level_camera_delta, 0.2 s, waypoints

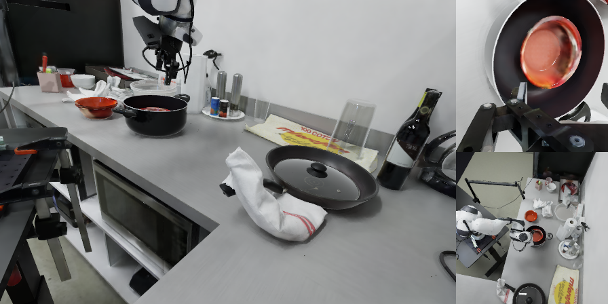R -218 140 846, -29 89 36, -53 -46 71, 80. Camera 360, 5 43 90, 99 -12 0

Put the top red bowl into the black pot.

R503499503502500499500
